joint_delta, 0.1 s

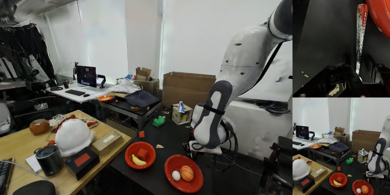R joints 8 56 -2 -124 22 181 34, 477 21 15, 0 -1 -100, 76 65 -1, 31. Camera 322 527 563, 70 -61 -36, -66 -76 1

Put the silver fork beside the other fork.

R500499500500502499498500
